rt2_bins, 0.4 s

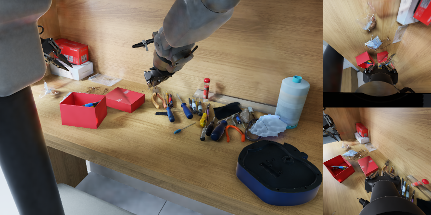R 391 -208 96, 46 50 -74, 80 -59 10, 17. L 297 80 149, 23 -73 -64, 93 -4 38, 20. Camera -392 -636 541, 77 38 -51, 44 -90 0

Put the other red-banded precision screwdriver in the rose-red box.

0 165 96 121 133 145 51 208 128 128 128 128 128 128 197
